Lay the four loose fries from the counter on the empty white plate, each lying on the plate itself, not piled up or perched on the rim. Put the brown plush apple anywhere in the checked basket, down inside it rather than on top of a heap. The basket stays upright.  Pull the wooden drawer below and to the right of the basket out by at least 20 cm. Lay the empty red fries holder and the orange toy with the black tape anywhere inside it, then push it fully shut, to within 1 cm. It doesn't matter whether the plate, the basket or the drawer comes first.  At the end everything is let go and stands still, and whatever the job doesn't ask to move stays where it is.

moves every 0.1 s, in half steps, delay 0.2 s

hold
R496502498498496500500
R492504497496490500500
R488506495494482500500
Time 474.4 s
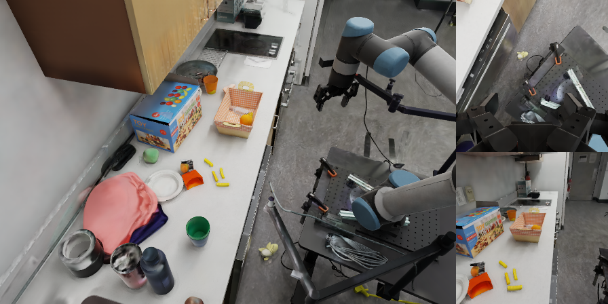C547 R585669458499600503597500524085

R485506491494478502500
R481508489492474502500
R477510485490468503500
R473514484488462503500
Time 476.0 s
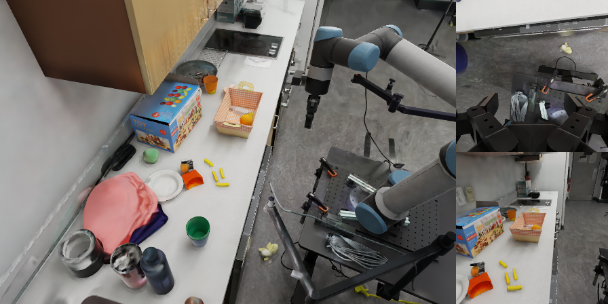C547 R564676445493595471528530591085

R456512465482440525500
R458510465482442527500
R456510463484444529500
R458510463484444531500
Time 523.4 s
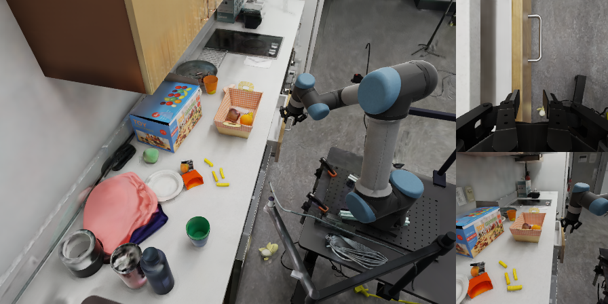C547 R571749531496597523596511473032

R473524492
R480528497
R486534501
R490536505
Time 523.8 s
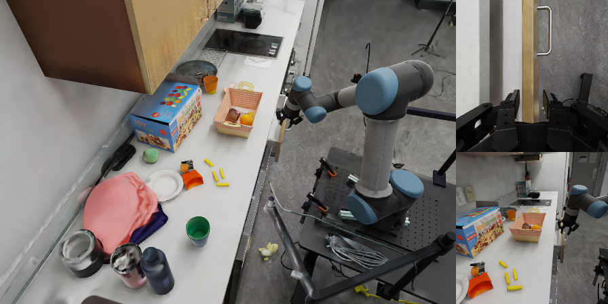C547 R566751529493597524595514473032

R494536506
R496536506
R508524500
R520514495
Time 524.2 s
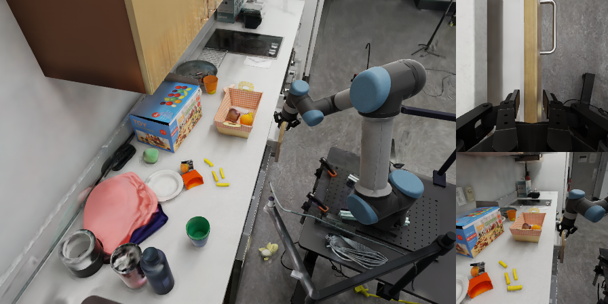C547 R564757530493597524595514473032

R529506490498500494500
R529504490498500492500
R531504488497500490500
R533504488498500492500
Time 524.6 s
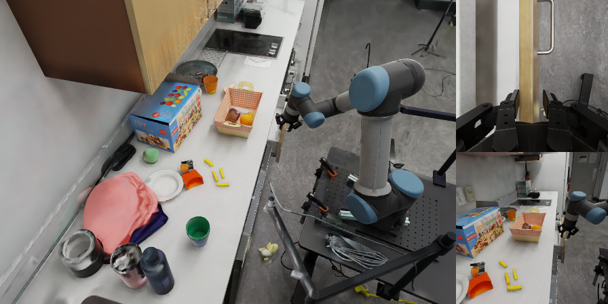C547 R567759529493597524595513473032

R533504488498500492500
R535504488496500492500
R535504488495500490500
R535504488495500490500
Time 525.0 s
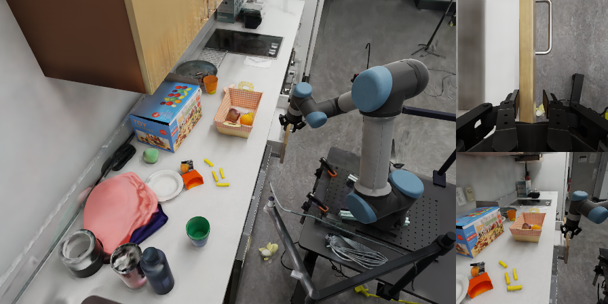C547 R573759528499597522596507473032

R533504488497500490500
R535504488498500492500
R535504488498502494500
R535504488
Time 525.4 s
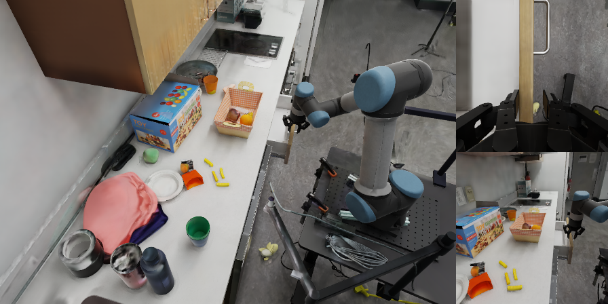C547 R577759526503598521596502473032

R533504488
R535504488
R533504488
R533504488
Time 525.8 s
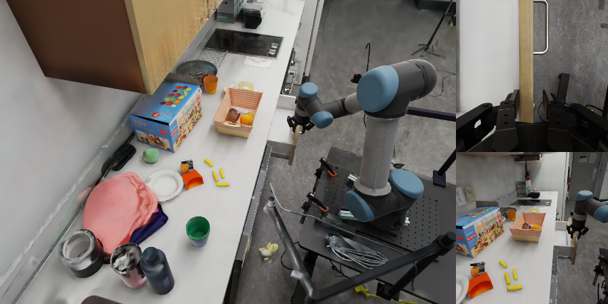C547 R584758525506598520596500472032

R531504488
R533504488
R533504488
R531504488
